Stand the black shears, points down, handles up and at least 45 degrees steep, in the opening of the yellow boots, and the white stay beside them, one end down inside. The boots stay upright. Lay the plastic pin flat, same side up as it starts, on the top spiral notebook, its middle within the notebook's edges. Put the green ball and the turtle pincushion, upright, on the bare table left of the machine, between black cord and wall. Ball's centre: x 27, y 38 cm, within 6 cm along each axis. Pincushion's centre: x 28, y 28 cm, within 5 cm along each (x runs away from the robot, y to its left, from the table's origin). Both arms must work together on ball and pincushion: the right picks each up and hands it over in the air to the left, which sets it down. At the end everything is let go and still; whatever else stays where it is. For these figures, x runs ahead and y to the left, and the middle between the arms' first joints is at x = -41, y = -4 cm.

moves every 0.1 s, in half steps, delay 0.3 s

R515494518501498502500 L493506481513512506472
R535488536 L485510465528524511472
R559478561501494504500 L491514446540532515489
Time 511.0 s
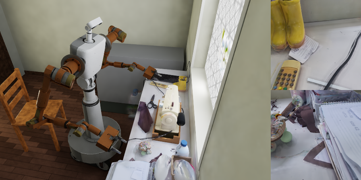C535 R482762465586539467464501407083e338743512 L563759676587536466464500407084e422746731

R574474579503492508500 L500516432545538518500e671510578
R583474593503492508500 L494512432547540517500e686504560
R584482601501492508500 L482512439547542517500
R584486606502490506500e592522541 L466514442547542519500
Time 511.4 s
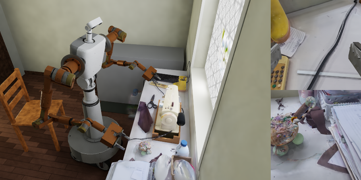C535 R489760474585542470466500406083e347747518 L560762666575552460446513417058e438747741

R582490608503490508500e587518523 L455512448547540519500
R579492605501492508500 L462512444545540518500
R580490607503492508500 L475512439545540518500
R580492607503490508500e592506517 L480510435545540518500
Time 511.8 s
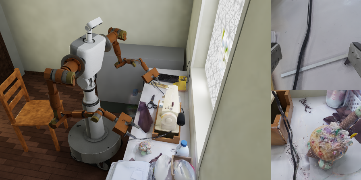C535 R506758495584548475472500404083e367752530 L553767653553576462421527445057e473748744

R582492606503490508500e593506498 L480508435545542518500e606486370
R580502586498490507460 L480510435546540519500e586480364
R580514567500492506460 L478512434546540519500
R559524532502494506479e563506458 L479510437543538518500
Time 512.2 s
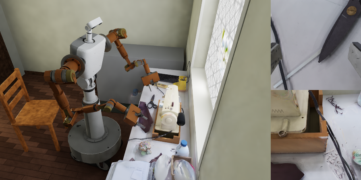C535 R522757518582554482478501402083e385753537 L545771640531593478406527481057e499746725

R540526504e543514427 L480508441540536517500
R524520489 L489510457529526510500
R512516493 L497512474519516506500
R506506498e513508448 L501514491510508503500
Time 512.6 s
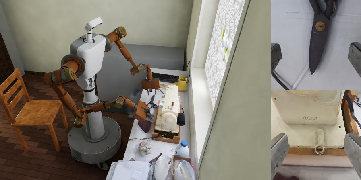C535 R536761529581557487483502402046e399753535 L539774627513599504402512517057e513741699

Re518508438 L504514500
R504498492 L506508504
R503498497 L504502505
L503500503
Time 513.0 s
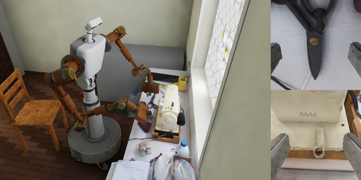C535 R537765529581558487483502402045e402755526 L537777622510598515404505529057e517737688

L505500502
L506500504
L505500502
hold
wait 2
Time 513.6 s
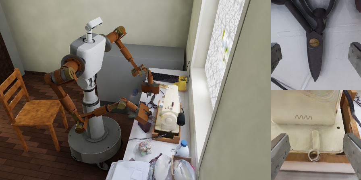C535 R538764528581557486483501402045e403756522 L538778622510598515404505529057e517737688

R516512496500498500481 L505522507500498500491
R530526495500496500481 L509544512500498500491
R528530494498496501493e523500458 L507554514
R521530494e519500454 L507556512
R513522495 L503542508
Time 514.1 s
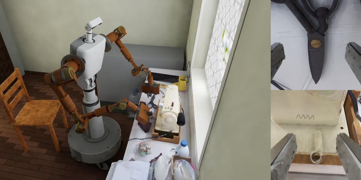C535 R540766528581558487484501401030e404755521 L539780623510598515404505528051e516738689

R504516499 L502528506
R500510500 L501514502
Re500500487
Re500500489
